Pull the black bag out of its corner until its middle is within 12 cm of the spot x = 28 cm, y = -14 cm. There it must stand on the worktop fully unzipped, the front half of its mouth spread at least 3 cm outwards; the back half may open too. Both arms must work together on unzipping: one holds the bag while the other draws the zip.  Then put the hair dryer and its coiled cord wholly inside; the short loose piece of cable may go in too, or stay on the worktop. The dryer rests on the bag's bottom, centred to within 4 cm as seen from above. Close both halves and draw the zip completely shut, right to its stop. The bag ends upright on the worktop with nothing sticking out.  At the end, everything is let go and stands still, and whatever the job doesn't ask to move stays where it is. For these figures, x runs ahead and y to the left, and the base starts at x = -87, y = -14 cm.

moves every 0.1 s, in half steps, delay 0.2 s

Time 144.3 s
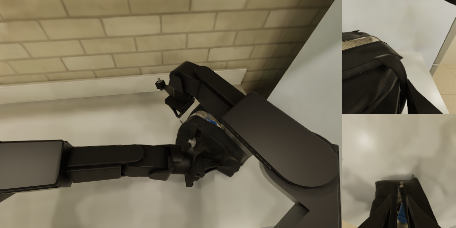C551 R508612339499600499562501579023e548555273 L535603289597524505507492401009e418562272

R498496502
hold
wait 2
L498504498498500500492
L496506496496500502492
L496510496494500504492
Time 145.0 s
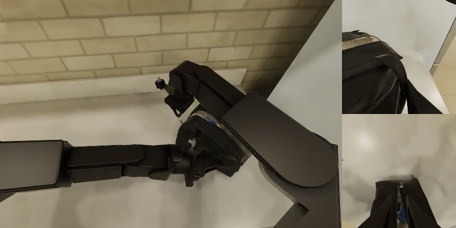C551 R508611340499600500562501578023e548555273 L535603289597524505507492401009e418562272

L494510496494500506492
L496508496
L496506498
L496504498
L496504498
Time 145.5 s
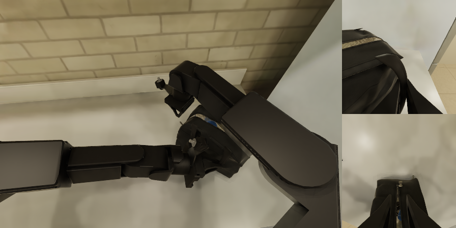C551 R508611340499600500562501578023e548555273 L534604289597526505508489401009e418562272

L496504498
L496504498
hold
hold
hold
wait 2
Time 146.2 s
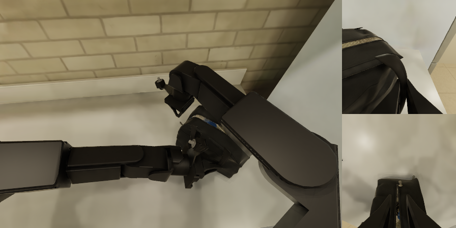C551 R508611340499600500562501578023e548555273 L534604289596526504508489401009e417562272

hold
R498492492500500500477 L494504494
R497484484500500500477 L487510485
R495478476500498500490 L483512479
R497474474 L485512479
R503484482 L491506487
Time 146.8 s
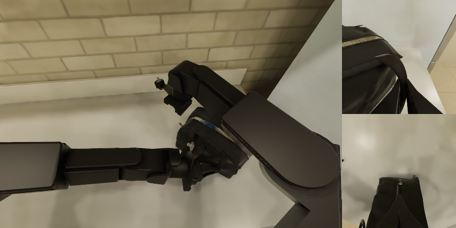C551 R507610339500600500562500578000e548554272 L532606287596527504508488401009e416562272

R509488484 L493504490
R511488487 L493504490
R511484485 L491506487
R511488489 L494502492
R512496493 L495502490
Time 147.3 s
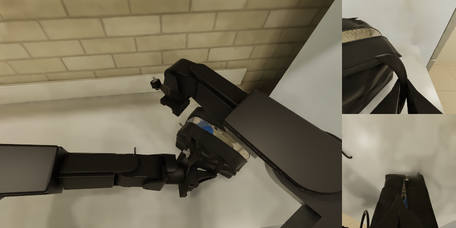C551 R505606335500600500561500579000e549551270 L530608284596528505508488401009e414563272

R514502495 L495504490
R514502497 L493506486
R514502497 L495502490
R514500497 L498500494
R512500499 L500496496
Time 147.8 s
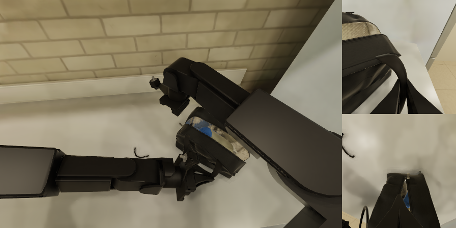C551 R505605334500600500561499579000e549550269 L528610282596528505508489401009e413563272

R504498500 L500496498
L500496496
L502496498
L502496496
hold
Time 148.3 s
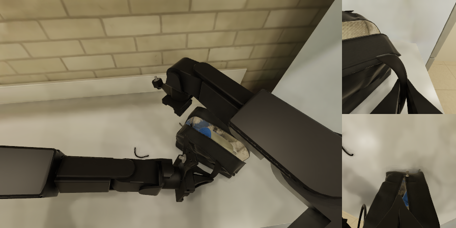C551 R506605334500600500562500579000e551550269 L528610282596528505508489401009e413563272

hold
R513504489
R527506475
R538508468
R540508468
R532510470
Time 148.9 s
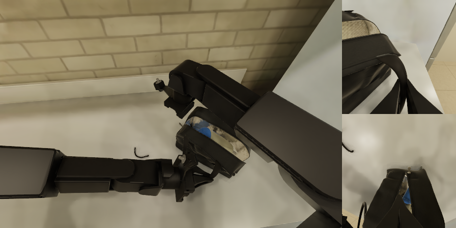C551 R508605332500600500561500579000e553549268 L528610282596527505508489401009e413563272

R528508471e543506484
R527506475e539506484
R519504477
R511504487
R509498488
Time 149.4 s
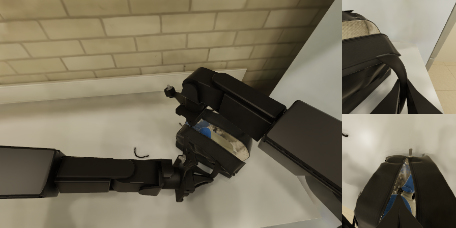C551 R517607325499600499562501579000e564548263 L528610282596527505508489401009e413563272

R513500491
R517500489
R519502491
R512502493
R512502493
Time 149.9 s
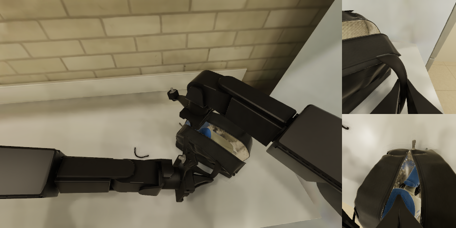C551 R519607322499600499561501579000e568548261 L528610282596527505508489401009e413563272

R512502493
R512502495
R510502499
R504502500
hold
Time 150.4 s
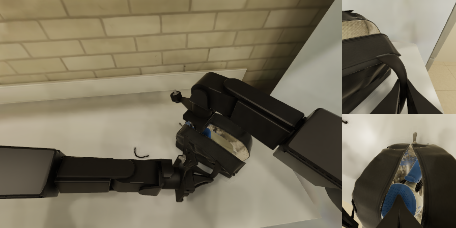C551 R521607320499600499561501579000e570548259 L528610282596527505508489401009e413563272

hold
R504502502
hold
hold
hold
hold
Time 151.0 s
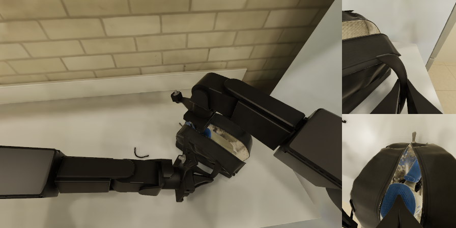C551 R522607320500600499561501579000e571548259 L528610282596527505508489401009e413563272

hold
R504500496
R510502493
R513500491
R513500491
R513500491
R515502489
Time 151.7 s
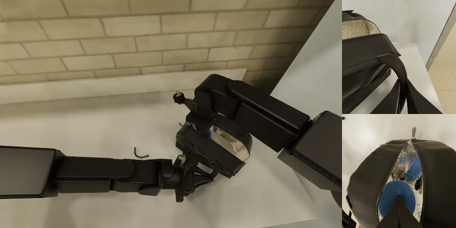C551 R523607319499600500562501579000e572548258 L528610282596527505508489401009e413563272

R517502489
R519504489 L500502504
R514506493 L500502506
R512508495 L500502504
R510508497 L500502504
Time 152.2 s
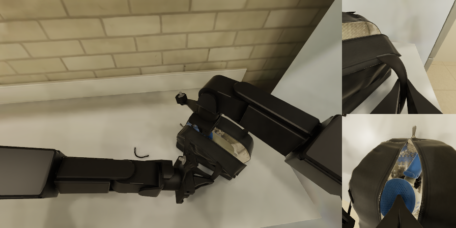C551 R525606317498600501561500579000e575548256 L528610281596527504507488401009e413563272

R510508497 L500502504
R508508496 L500502504
R508508496 L500502504
R508508498 L500502504
R508508498 L500502504
R506506498 L500502504
R506504498 L500502504
R506506500 L498502504
R506506500 L500500504
R506506500
R506506500 L500500504
R506504500 L500500504
R506506500
R506506500
R506506500
R498492508500504500500
R491480516500506502500
R493474526502506502500
R494472538506506502500
R498478546506502504500 L498502496
R501484550504498504500 L498502494
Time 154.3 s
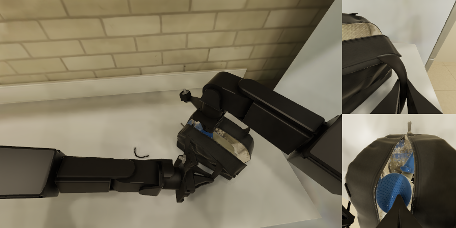C551 R528604319499600500565500576000e575548255 L528610282596527505508489401009e413563272

R509500553 L498502494
R513512551 L498502494
R510514547 L498502494
R508516544502502502500 L498502494
R491486526504510502500 L498502494
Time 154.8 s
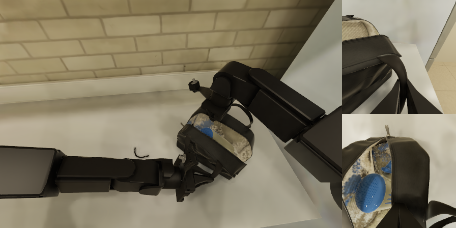C551 R535603328497600502565501576000e573549258 L528610282596527505508489401009e413563272

R476454505504518504500 L498500496
R462428490506520502540
R457412484508520500540
R455442484506522498540
R465476486504528492540
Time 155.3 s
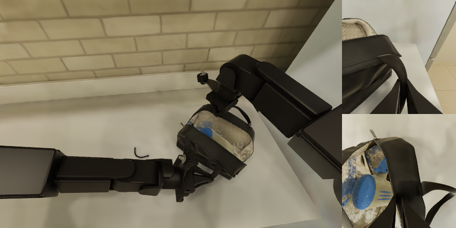C551 R537598330496600502577501563019e571547257 L528610282596527505508489401009e413563272

R467494486502530492540
R465496486500528492540e482490501
R461486488502528492527e480490501
R460486490504528494513
R463490488502528492500
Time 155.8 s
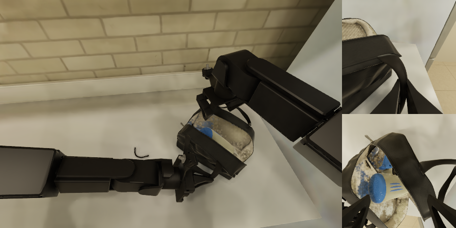C551 R536594326503600503594496534091e568539253 L528610282596527505508489401009e413563272

R463486488504528492500
R464486490504530492500
R469490488502530492500
R468490490502530492500
R468488490504530492500
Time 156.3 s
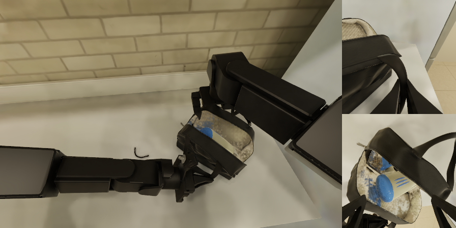C551 R534593323510600500600490501099e562536253 L528610282596527505508489401009e413563272

R466488490504530492500
R467488488502530492500
R468490490503530490500
R472488493505530490500
R472494493504532492500
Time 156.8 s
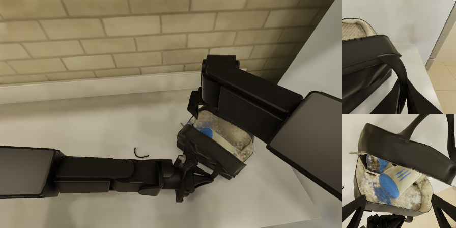C551 R532593320515599496593484468099e554532253 L528610282596527505508489401009e413563272

R476484501504518494500
R476498501502518494500
R478492501502512496500
R476484505 Le502496504
R478486505
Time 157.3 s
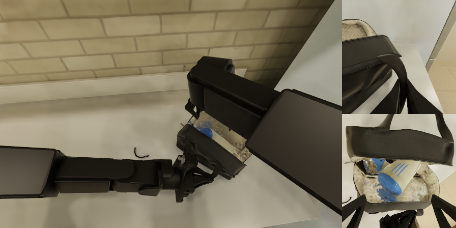C551 R531593317519598494582480446099e548531254 L528610282596526505508489401009e413563272

R480486505 Le502496504
R480486505
R480490505
R480492505
R480492505
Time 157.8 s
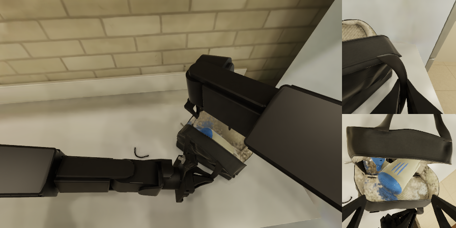C551 R531592317520598493581480446099e547529254 L528610282596526505508489401009e413563272

R484492505
R490494503
R494494502
R496496502
R496496502
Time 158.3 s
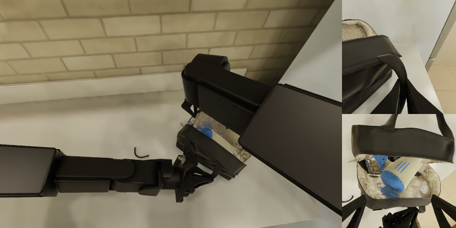C551 R529592317520598494582480446099e546529254 L528610282596526505508489401008e413563272

R496496502
hold
hold
hold
hold
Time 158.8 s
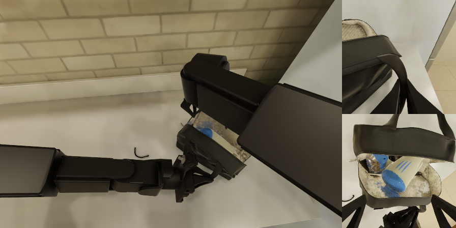C551 R529591317520598494582480446099e545530255 L528610282596526505508489401008e413563272

R502520500496502500500
R504542500492502500500
R506560498488504499500
R510560497488504499500
R510550495492504500500e525534527
R510542495494504502500e529532524
R510532493494502504500
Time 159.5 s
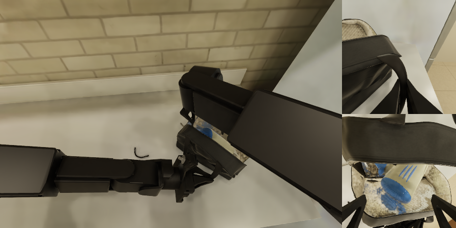C551 R529602318521597488581476446099e545534260 L528610282596526505508489401008e413563272

R515524491494504502500
R512518493
R512516493
R515518491e530516508
R514516493e532516506
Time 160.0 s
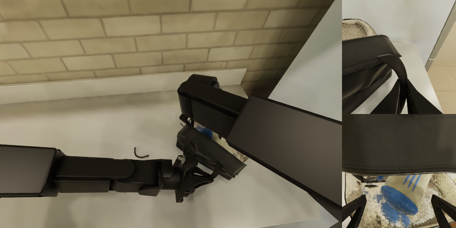C551 R529608318521597486580475446099e548539263 L528610282596526505508489401008e413563272

R512518493
R513518491
R512516493
R514516493
R514514493
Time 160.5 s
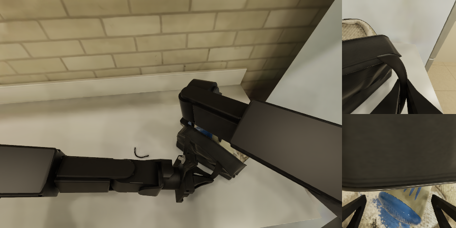C551 R529611317520597485580475446099e551542265 L528610282596526505508489401008e413563272

R512506493
R510502495
R510500495
R510500497
R510500497
R508500496
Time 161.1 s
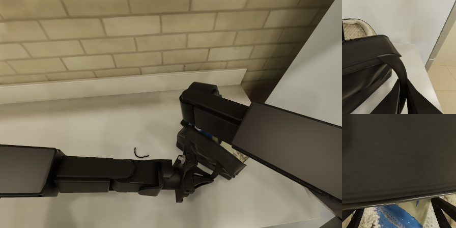C551 R530613317520597485580475446099e552543265 L528610282596526505508489401008e413563272

R504500496
hold
hold
hold
R502498500500500500494
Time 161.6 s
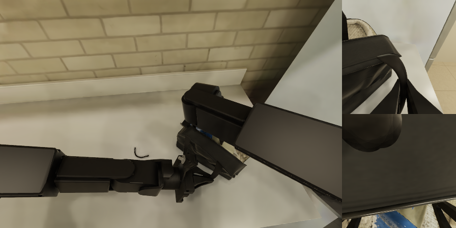C551 R531613316520597484580475446099e553543265 L528610282596526505508489401008e413563272

R502498500500500500494
R500498500500500500488
R500498500500500500488
R500498500500498500488
R496500502500498500488
R496500500500498500494
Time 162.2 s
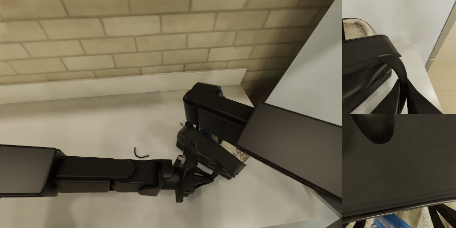C551 R532613316519597484580475445084e554543265 L528610282596527505508489401008e413563273

R496500500500498500494
R496500500500498500494
R498498500500498500504
hold
hold
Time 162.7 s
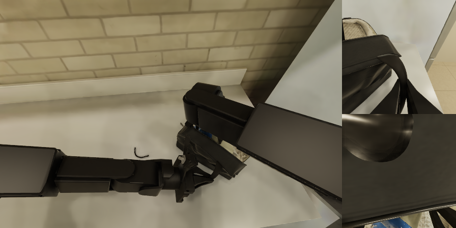C551 R532613316520597485580475445084e554543265 L528610282596527505508489401008e413563273

hold
R502492502
R504484504
R508476506502502502500
R511468511504504502500
R515466513506504502500
R519462517508506500500
R523458519508508502500
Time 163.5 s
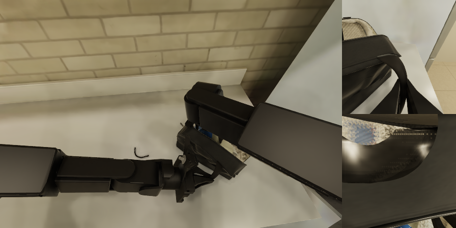C551 R532613316519597484582475448084e554543265 L528610282596527505508489401008e413563273

R527454523510510503500
R521460521510510501500
R515466515508508498500
R511472511508506498504
R513472511508506498500
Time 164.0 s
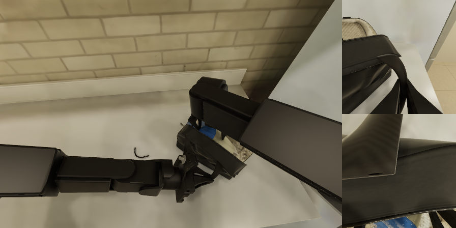C551 R534611318517597483581477447082e554542264 L528610282596527505508489401008e413563273

R511472511508506500500
R509472511508506500500
R508474508506504500500
R504482504
R504494502502502500504
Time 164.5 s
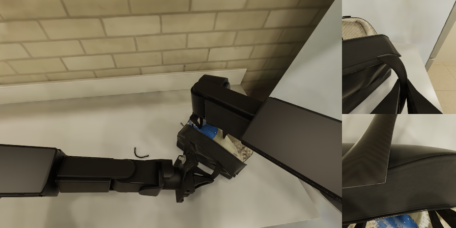C551 R535609319517597485581478445080e554541263 L528610282596527505508489401008e413563273

hold
R498504498
R498504498
R500500500
R500500500
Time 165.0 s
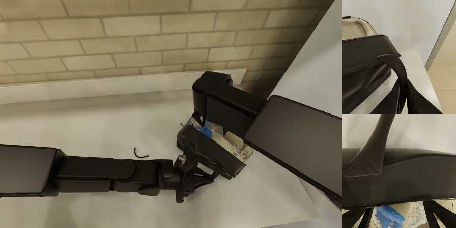C551 R535606320517598487580479444073e554540262 L528610282596527504508489401009e413563273

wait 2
R511498513508502500527
R523494523514504501527
R529496526512506505516
R533502526510506505500
R527508523508502502500e532526508
R521510521506500502500e530526510
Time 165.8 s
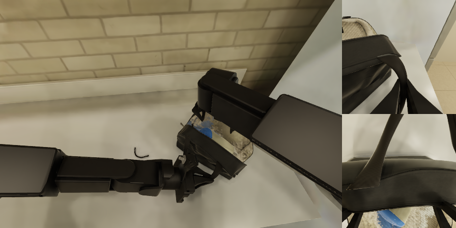C551 R539605324516599494579484441099e556541262 L528610282596527504508489401009e413563273

R511512511
R508508504
R490502491492498500500
R477500479486498499500
R471496474484498495500
